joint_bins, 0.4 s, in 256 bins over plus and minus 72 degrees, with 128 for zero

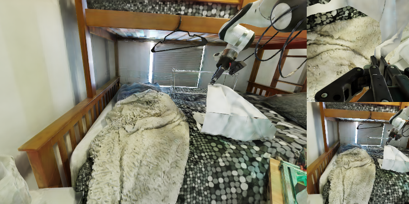R joints 4 28 -61 -96 51 81 -90, 487 -297 321, 17 58 -79, -46 76 46, 9. Camera 262 555 480, 58 -74 -35, -77 -63 4

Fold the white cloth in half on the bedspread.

112 142 136 148 134 124 128 0
